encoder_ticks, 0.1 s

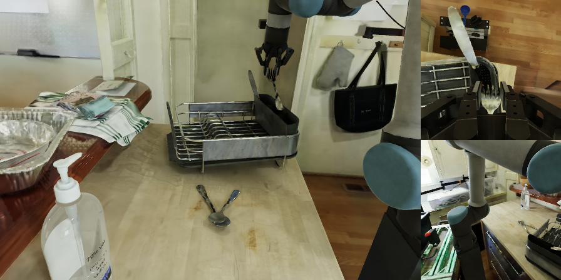R joints -250 -77 99 -121 -94 12, 314 -521 248, -2 -18 -98, -99 -13 4, 25. Camera 474 492 461, 4 -90 -44, -100 -6 4
-795,1169,3172,672,974,2183,25

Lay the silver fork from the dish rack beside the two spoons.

-806,1197,3081,817,1000,2168,0
